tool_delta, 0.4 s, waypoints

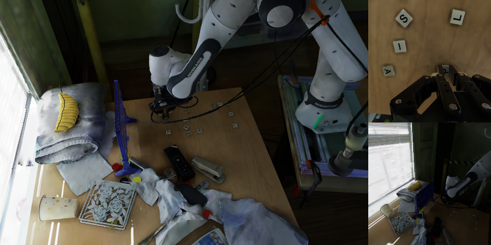R -83 1007 895, 1 100 0, -94 1 -33, 17. Camera 1020, 0 76 65, 100 0 0

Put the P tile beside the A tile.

R500498477500500497483
